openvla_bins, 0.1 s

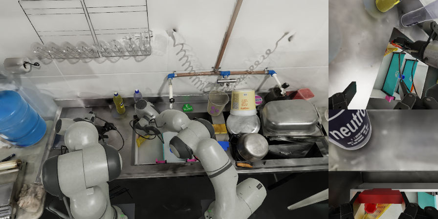R -142 92 1483, -1 34 94, 100 -5 2, 73. L -326 144 1216, 50 17 85, 72 -63 -29, 80. Camera 1250, 0 -56 -83

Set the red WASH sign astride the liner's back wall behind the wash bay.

128 129 129 128 128 128 96 128 128 128 128 128 128 231
